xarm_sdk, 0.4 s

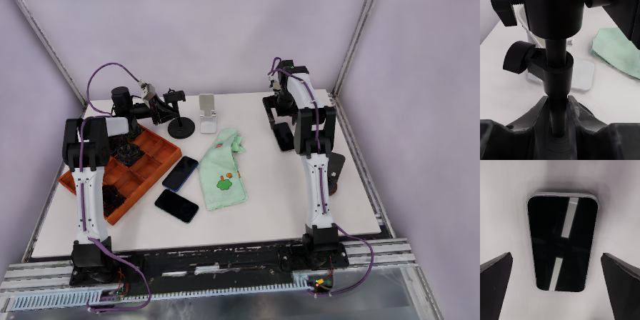R 512 -285 56, 24 4 -97, 17 -98 0, 86. L 557 132 98, 20 -98 -4, -98 -20 -1, 16. Camera -203 -71 835, 57 -4 -82, -7 -100 0
right.set_servo_cartesian([511.7, -284.8, 56.4, 179.9, -13.8, 10.0])
right.set_gripper_position(850)
left.set_servo_cartesian([557.5, 132.2, 97.6, -173.5, -87.5, -84.8])
left.set_gripper_position(158)

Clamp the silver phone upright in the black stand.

right.set_servo_cartesian([514.4, -287.3, 49.1, 179.9, -14.2, 9.7])
left.set_gripper_position(0)
